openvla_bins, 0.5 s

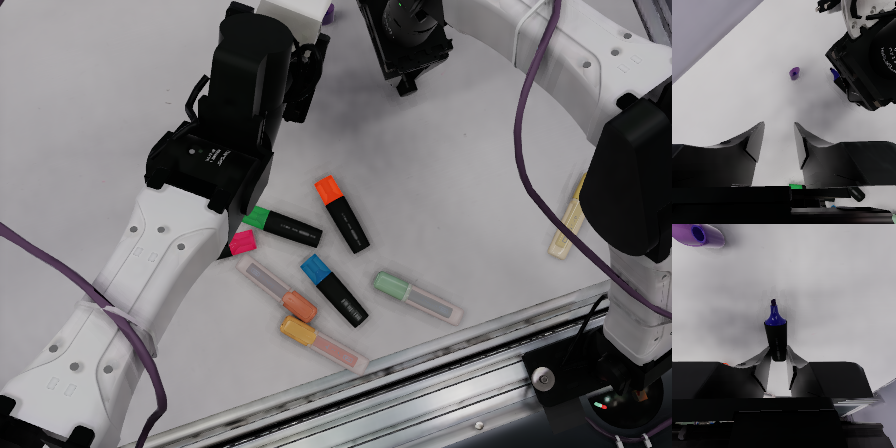R 84 -196 722, -7 -2 100, 95 -32 6, 26. L -70 -184 645, 13 -71 70, 94 30 13, 49. Camera 734, 0 -14 -99

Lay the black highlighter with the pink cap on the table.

93 142 138 128 127 128 24 107 169 126 103 118 172 144
